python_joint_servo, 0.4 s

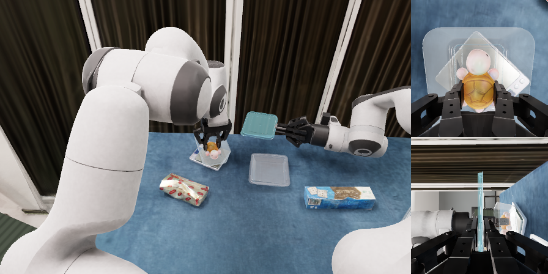R joints -40 56 31 -98 70 107 -100, 661 -169 130, 25 97 0, 0 0 -100, 7. L joints -19 38 4 -101 -3 139 106, 638 72 59, 0 0 -100, -27 96 0, 34. Camera -201 48 824, 76 4 -65, 5 -100 -1
right.servo_j([-0.707, 0.978, 0.538, -1.707, 1.220, 1.875, -1.743])
right.gripper.move(0.007)
left.servo_j([-0.334, 0.668, 0.068, -1.762, -0.059, 2.429, 1.846])
left.gripper.move(0.034)

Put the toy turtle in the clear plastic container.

right.gripper.move(0.000)
left.servo_j([-0.335, 0.667, 0.069, -1.763, -0.059, 2.429, 1.846])
left.gripper.move(0.050)
